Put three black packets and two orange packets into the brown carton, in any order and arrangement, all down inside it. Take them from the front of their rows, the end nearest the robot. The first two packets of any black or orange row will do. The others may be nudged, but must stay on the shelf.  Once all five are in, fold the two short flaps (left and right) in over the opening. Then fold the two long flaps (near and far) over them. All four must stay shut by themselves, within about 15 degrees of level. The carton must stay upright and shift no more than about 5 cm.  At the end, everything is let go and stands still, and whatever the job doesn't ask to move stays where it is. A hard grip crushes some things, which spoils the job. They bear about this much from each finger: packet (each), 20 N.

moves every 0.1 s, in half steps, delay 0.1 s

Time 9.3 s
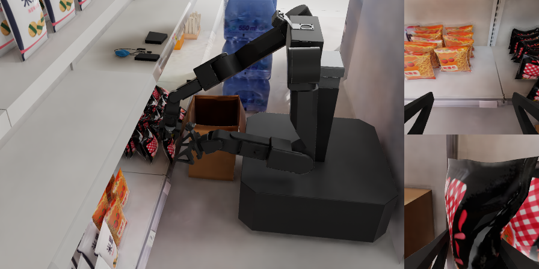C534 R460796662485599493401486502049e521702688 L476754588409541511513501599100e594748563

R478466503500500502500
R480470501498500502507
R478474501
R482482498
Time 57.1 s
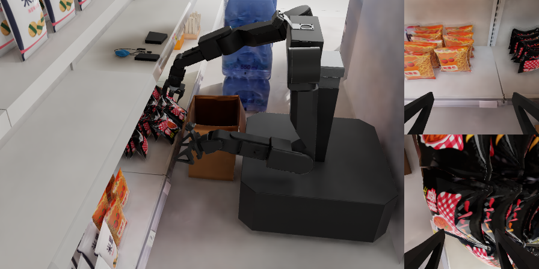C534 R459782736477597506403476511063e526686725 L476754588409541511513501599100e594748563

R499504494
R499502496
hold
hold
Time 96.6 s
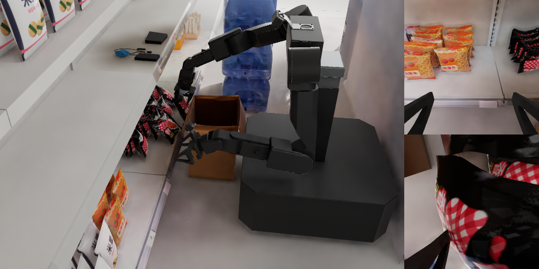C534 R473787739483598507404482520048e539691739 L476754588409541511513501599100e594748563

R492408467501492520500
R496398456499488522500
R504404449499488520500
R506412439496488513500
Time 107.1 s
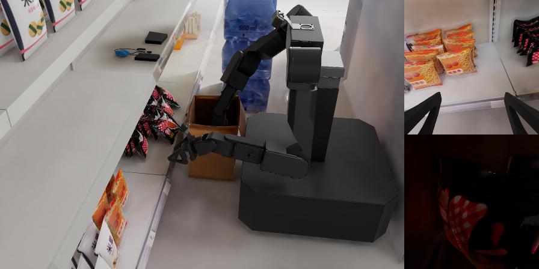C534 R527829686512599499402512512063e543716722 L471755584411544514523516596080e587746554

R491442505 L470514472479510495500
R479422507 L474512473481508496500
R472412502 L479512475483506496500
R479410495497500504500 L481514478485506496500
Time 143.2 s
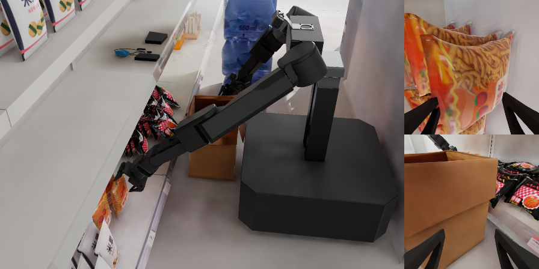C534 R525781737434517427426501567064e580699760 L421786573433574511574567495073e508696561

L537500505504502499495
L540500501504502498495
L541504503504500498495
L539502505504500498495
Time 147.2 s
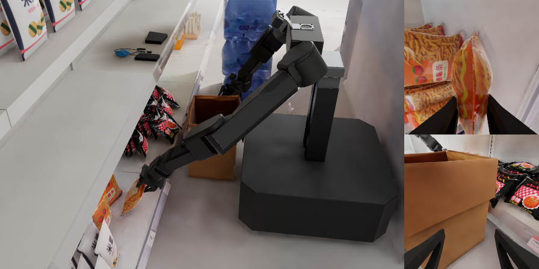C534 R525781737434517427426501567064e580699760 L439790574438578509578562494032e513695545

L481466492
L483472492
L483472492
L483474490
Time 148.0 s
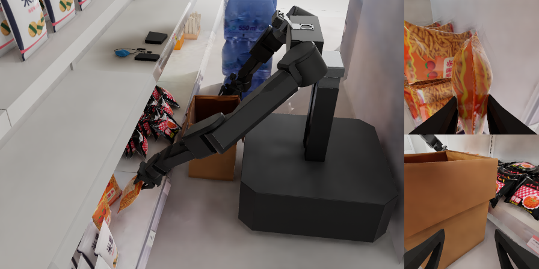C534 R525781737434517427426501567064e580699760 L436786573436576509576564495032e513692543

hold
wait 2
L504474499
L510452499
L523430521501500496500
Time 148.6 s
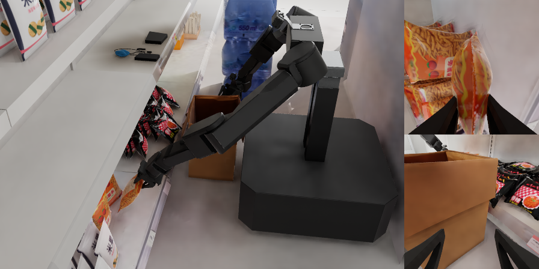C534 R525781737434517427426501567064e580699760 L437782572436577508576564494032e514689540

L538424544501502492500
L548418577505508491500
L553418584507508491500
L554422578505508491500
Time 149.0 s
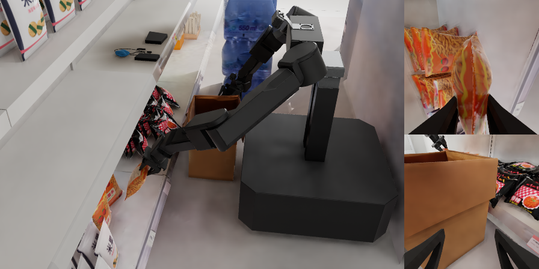C534 R525781737434517427426501567064e580699760 L444770578441580506580559495032e515682533

L555426570505506489500
L559430569505506489500e510486483
L561432569503506490500e508492487
L563448565505504489500
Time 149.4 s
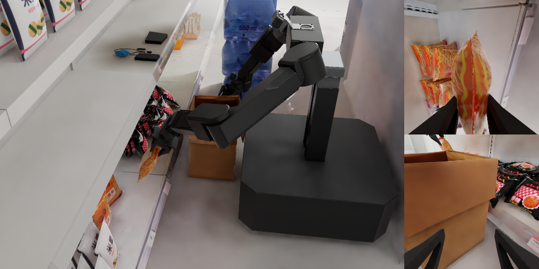C534 R525781737434517427426501567064e580699760 L455756590448585507585553494032e516677529

L560460557503508490500
L549464548503506492500
L544462547501504492500
L553464550501504490500
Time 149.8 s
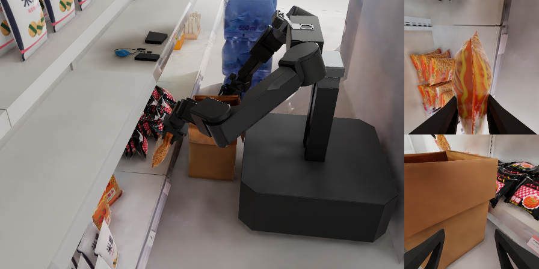C534 R525781737434517427426501567064e580699760 L466748598455589507589545493032e516675528

L551466554503506492500
L553466564505508491500
L555466568503508490500
L555466568503508492500e483510526
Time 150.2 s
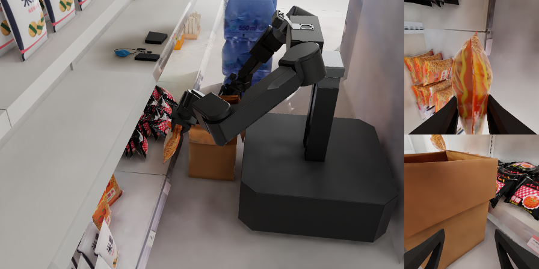C534 R525781737434517427426501567064e580699760 L477742605464593506593537494032e515674530

L551466570505508491500e482510531
L555474570505508489500
L551480566503508492500
L550478572505508491500
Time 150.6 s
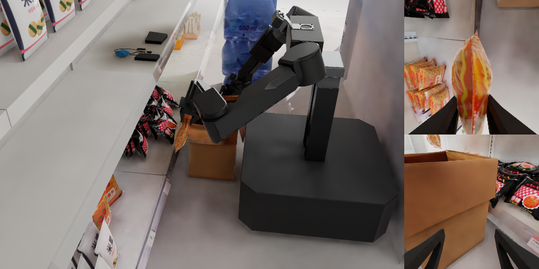C534 R525781737434517427426501567064e580699760 L487737614470595506595530493032e511674535

L544476577503508492500e463484559
L540480574503508494500e461472561
L535484572499510496500
L544496573499506492500
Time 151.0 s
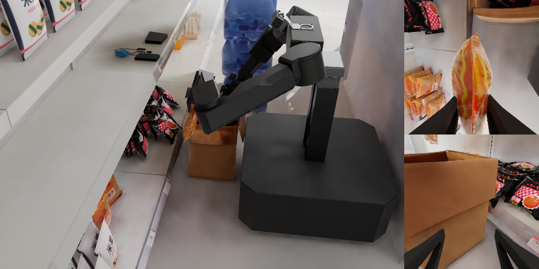C534 R525781737434517427426501567064e580699760 L492733624474596508596527492032e507672543

L540498576501506492500
L540500580503508492500e468476583
L532504577501504494500e469466587
L521500572496506499500
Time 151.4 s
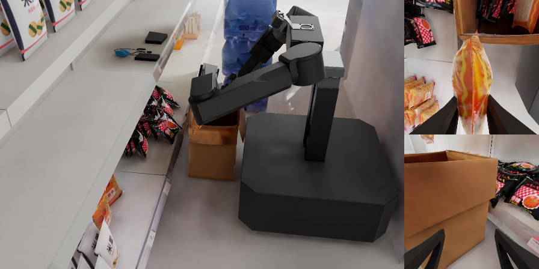C534 R525781737434517427426501567064e580699760 L499732637480598509597521492031e502671555

L526502579499506494500
L520510578499502494500e483484591
L518508576499500494500e485472591
L514502575496502499500
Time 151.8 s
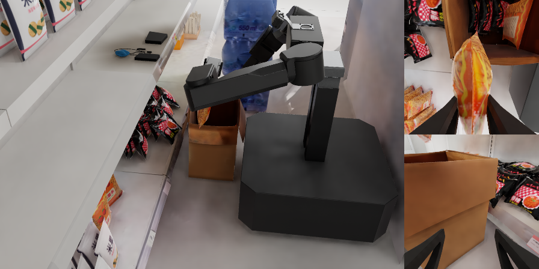C534 R525781737434517427426501567064e580699760 L505732650484598509598517489031e498667570

L514502579499500496500
L518506576499500494500e499480589
L520506578499500494500e502472593
L512502579498502500500
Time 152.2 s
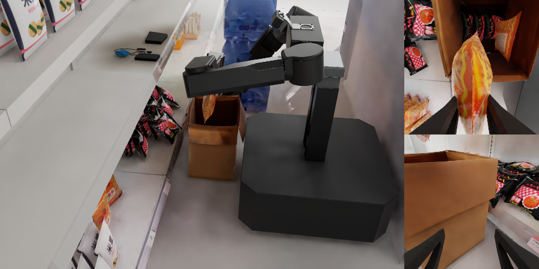C534 R525781737434517427426501567064e580699760 L510732664488599508598513487031e497663587

L514502579499500496500
L518518574499498494500
L518530578501498494500e517504583
L517530556501498494500e514498565
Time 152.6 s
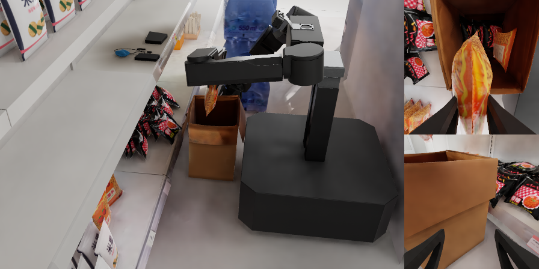C534 R525781737434517427426501567064e580699760 L513732676491599509599510487031e499661598

L506548528
L494562513
L491570509
L507578509
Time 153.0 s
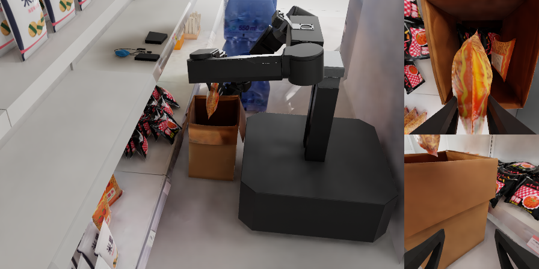C534 R525781737434517427426501567064e580699760 L513743680492599508599509488031e500665606

L508578515
L507578511
L503582510
L503582510e520574514
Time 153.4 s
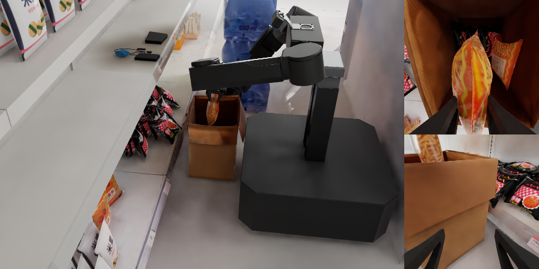C534 R525781737434517427426501567064e580699760 L514756681492599509599509488031e502674608

L504580512e522576511
L511582511499496494500
L502574512
L500570512
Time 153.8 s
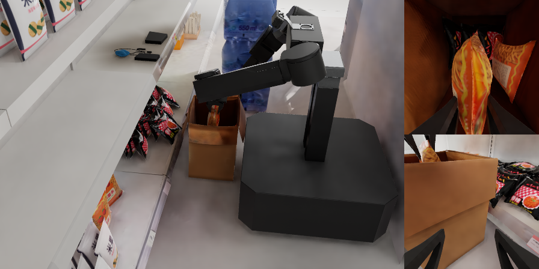C534 R525781737434517427426501567064e580699760 L513770681492599509599509488031e505685608

L505550509e521548509
L507542509e521548507
L508538513
L497540508
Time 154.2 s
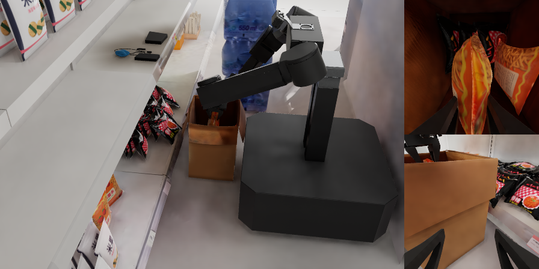C534 R525781737434517427426501567064e580699760 L514778681493599508599508487031e508691609

L499534510
L507530511
L512526513e517532508
L510524513e517532506
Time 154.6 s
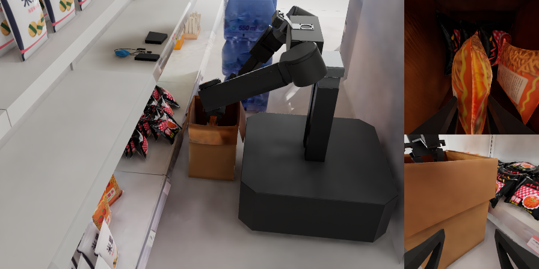C534 R525781737434517427426501567064e580699760 L513783681490599508599510487031e509694610

L514524512
L503520510
L504516512
L507514511
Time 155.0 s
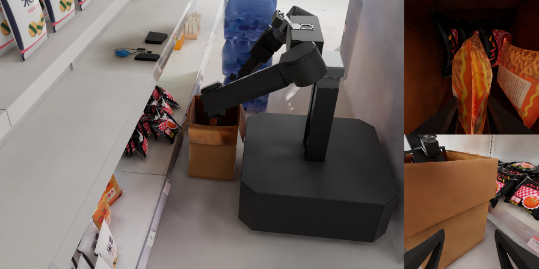C534 R525781737434517427426501567064e580699760 L513786680492599508599509488031e510697610

L512510515
L512506515
L510506515
L510506513
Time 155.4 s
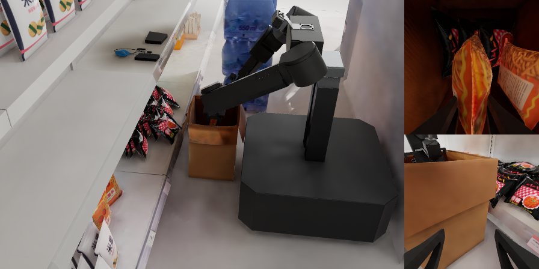C534 R525781737434517427426501567064e580699760 L513786680492599508599509489031e511698610

L510506513
L509504511
L505504505
Le503510496
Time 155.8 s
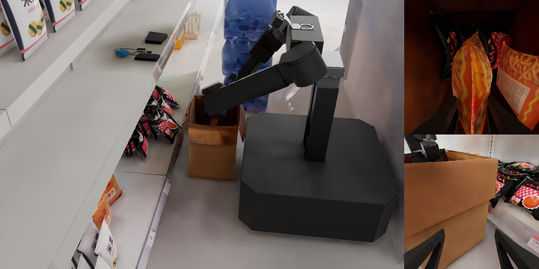C534 R525781737434517427426501567064e580699760 L514787682492599508599509488031e512699611

hold
hold
L498498496
L496498499
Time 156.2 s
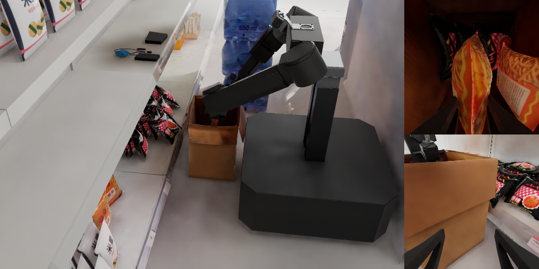C534 R525781737434517427426501567064e580699760 L515787682492599508599509487031e512700611

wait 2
L498500496
L498500496
hold
L500506500
L500512500
L500514498
L501518496
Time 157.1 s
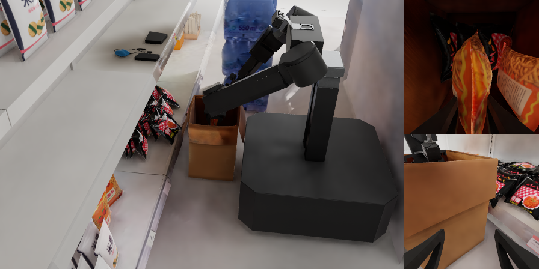C534 R525781737434517427426501567064e580699760 L513788682492599508599509488031e512700611

L504520499
L504520499e512522498
L506518501e514524500
L513518504
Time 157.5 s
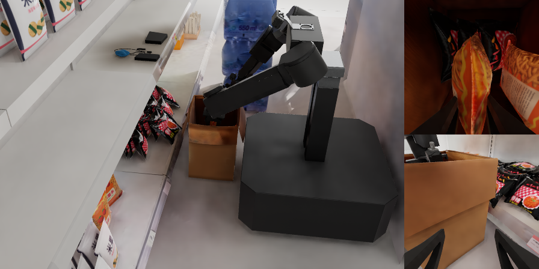C534 R525781737434517427426501567064e580699760 L514791682492599508599509488031e513702611

L504514503
L501514504
L505516507
L507516507
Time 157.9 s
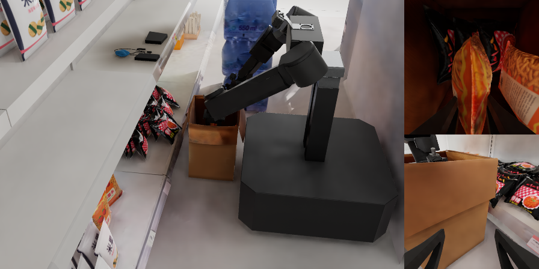C534 R525781737434517427426501567064e580699760 L513793682492599508599509489031e514704611

L500500500
L500500500500500500500
hold
hold
R498502496498500502460 L502500500500500500522
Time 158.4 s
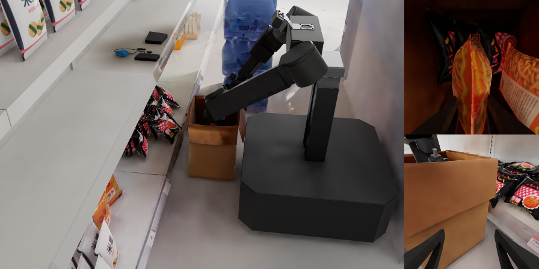C534 R525781737434517427426501567064e580699760 L513793682492599508599509489031e515704611

R493502493498500502460 L502500500500500500522
R493506489498498502460 L502498500500502500514
R491506489498498502470 L502498502
R491508491498498502486 L502484502
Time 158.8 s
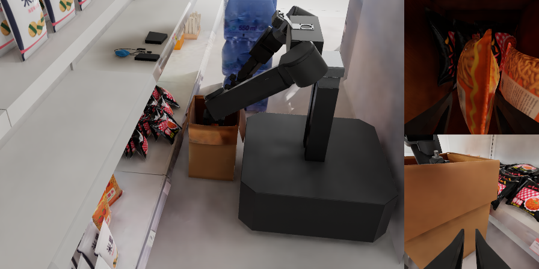C534 R525781736434515426426501567007e580700759 L513793682492599508599509489052e515704611

R489506493 L502474500
R485506494498498502500 L502446504e487494473
R485502494 L498424500e479488462
R486502498 L492442501
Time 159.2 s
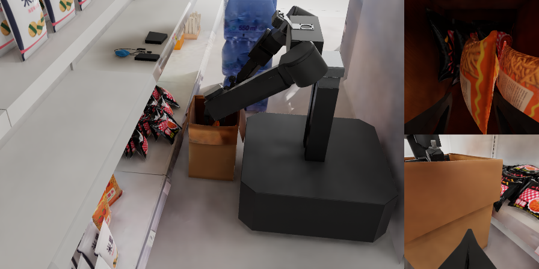C534 R524782734435512425425502566000e578702758 L514787682493600506599508489052e514703610

R492502497 L496442501
R492504499500500502500 L500432498
R489504495 L500416500
R491504495 L496438501
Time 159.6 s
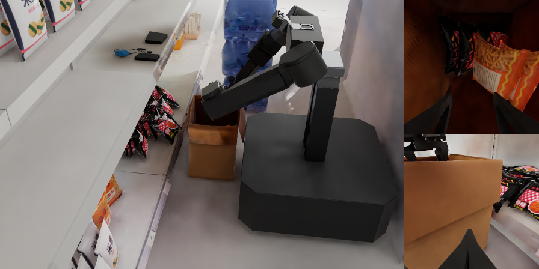C534 R523783733434511425425501566000e577703757 L513774682492599507599508489052e510699605

R492504497 L500440500
R492502497500498502500 L503434494
R491504495 L498416498
R492504497e501510494 L496438499
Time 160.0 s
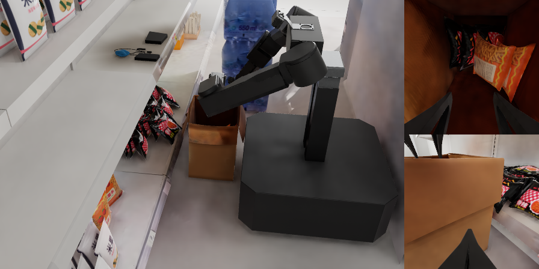C534 R522783732435511425425501566000e577704756 L514764682493600507599508489052e507695603

R492506497e503512494 L498448486512502500500e476456469
R488504500499504504500 L498446468516500498500e473454443
R505518493 L484454438524504501500
R507520493 L491476429534502496500
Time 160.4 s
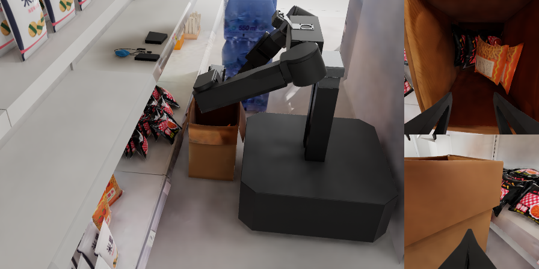C534 R520784731435509424424500565000e576706755 L512751679493598520599509490052e504689592

R505520495 L497498416536500495500
R506518497 L508504418537502493500
R505520495 L510500420537504491500
R507520495 L502498421538502495500
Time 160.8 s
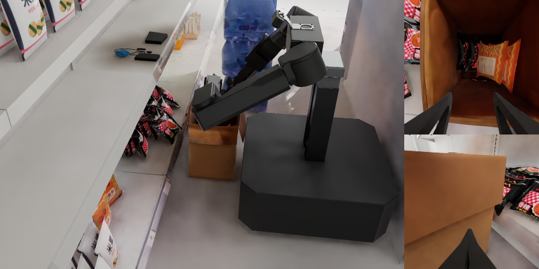C534 R520785730435509424424500565000e575707754 L510752666496590542599508492052e504691570

R507522493 L496500420538498495500
R507522493 L502502419535500493500
R509522495 L500504419535500493500
R509522495 L496504422535498493500
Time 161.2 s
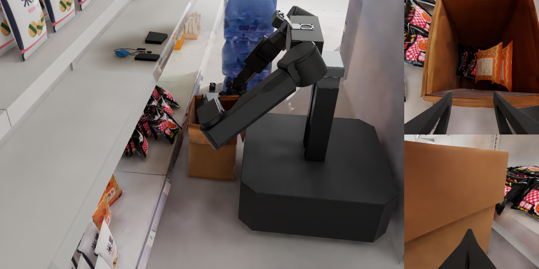C534 R519787729435509425424500565000e574709752 L509751652500574567600506493052e512693546

R511522495 L495518428534496496500
R511524493 L492530437534496496500e554522437
R513524492 L491552449533496492500
R511524493 L480568454531494492500
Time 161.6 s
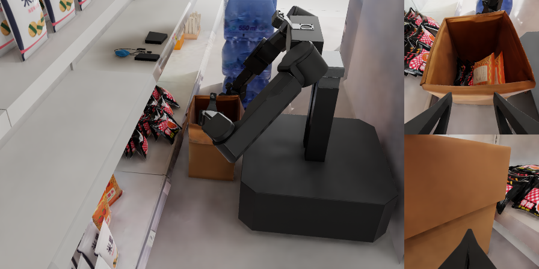C534 R519789728435509425424500566000e573711750 L511752642505547588600505492052e522696532

R513524494 L482584466528494494500
R511524495e506520487 L483592478526492495500
R512520496 L491574491515496494500
R504512499 L499570506517498494500
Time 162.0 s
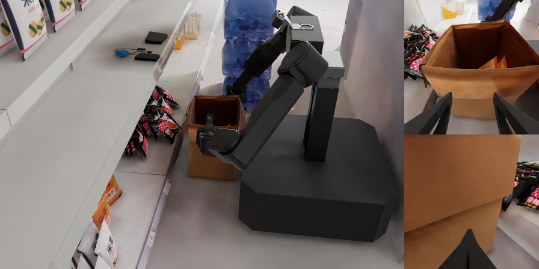C534 R520793727436510424423500564000e573714748 L509766637504528596600502496052e526705533

R504512499 L499570510526500497500
R502512498 L499580504515498494500
R503514496 L505588507509498493500
R503514496 L502580512514500496500e510554565
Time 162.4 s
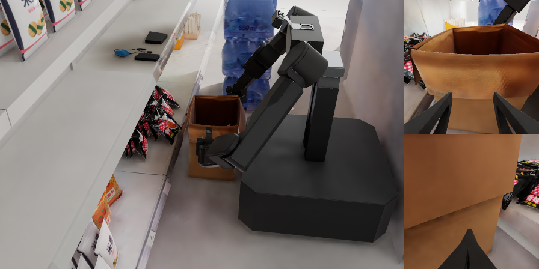C534 R519794726436510424424500565000e573715747 L509775639504510599600502495052e527714543

R504514498 L502582516510500497500e509554573
R504512498 L501572520503496496500
R506510497 L498556514
R506510499 L498544514
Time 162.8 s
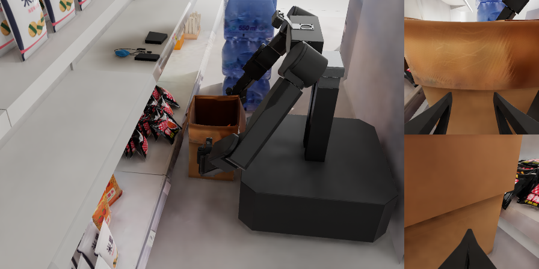C534 R519795726435509425424500565000e572716745 L509786642505504600600501495052e528721553

R506510499 L506538513
R504510498 L510534513
R504508498 L509530511
R504508498 L509526511
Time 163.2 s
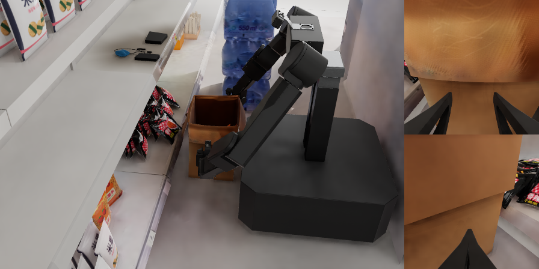C534 R519795726435509425424500565000e572717745 L508791644504504600600501496052e528723560

R504506498 L509522511
R504506498 L511522511
R504506498 L511524511
R504506498 L509520509
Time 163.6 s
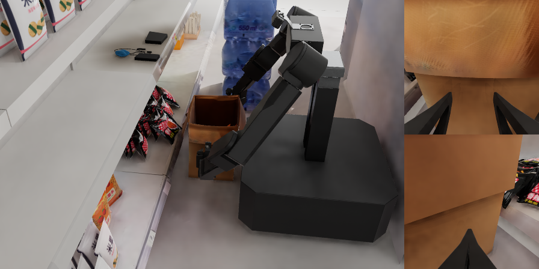C534 R519796726435510425424500565000e571717744 L508794646504504600600501496052e528725563

R504506498 L509514505
R504504499 L508508503
R504504499 L508508503
L508508501
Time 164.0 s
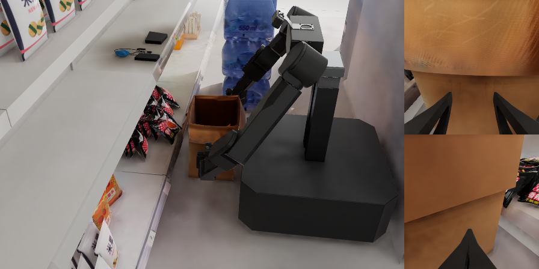C534 R519796725435510425424500565000e571717744 L508795646504505600600501496052e528725565

L508508501
L508506503
L507502505
L502500504
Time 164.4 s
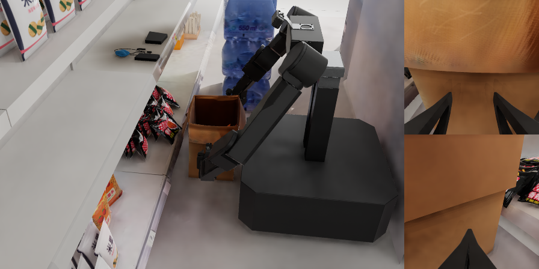C534 R520796725435510425424500565000e571717744 L509796646504505600600500496052e528725565

hold
hold
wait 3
R499498492 L501500508500500500460
R498498484 L502498516500500500460
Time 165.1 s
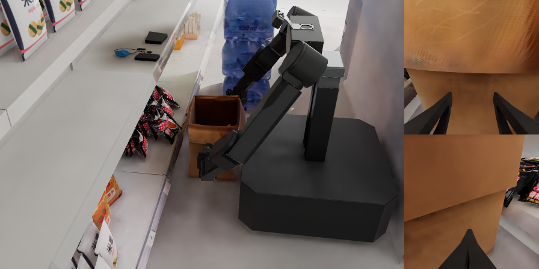C534 R520797725435511425424500565000e572718744 L510796646505505600600500495045e528725565

R497492476 L503496522500500500463
R493486477 L501496522502498500483
R490482483 L501494524
R490482487 L503494526
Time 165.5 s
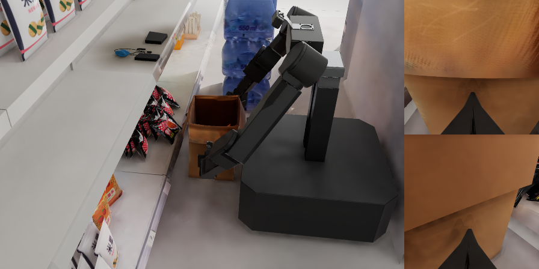C534 R520798719436511424423501564000e573718744 L511796650505506600600501494000e528726567

R492482483 L501494524
R491480479 L499490522
R491480479 L499486526
R491480473495498505500 L502482532
